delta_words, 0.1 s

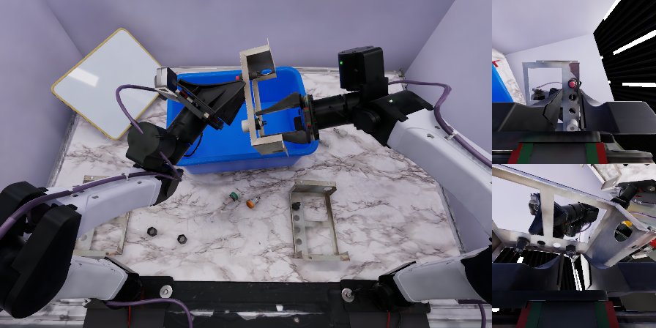R 42 399 291, -97 25 -6, 20 56 -81, 40. L -12 383 362, 62 -42 66, -25 -90 -35, 37. Camera 715, 1 89 47, 100 -1 0

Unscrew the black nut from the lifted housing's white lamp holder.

R left 2 down 1 away 4 tipaway 1 cw 1 L close 37
